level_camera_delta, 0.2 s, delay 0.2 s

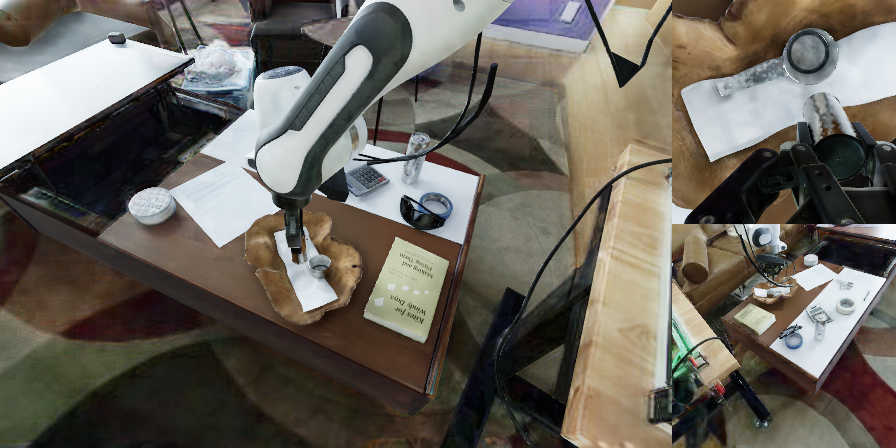R -66 562 413, 2 99 -17, 8 -17 -98, 35. Camera 688, 3 77 64, 100 -3 0

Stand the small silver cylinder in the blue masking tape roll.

R569455534501510498465
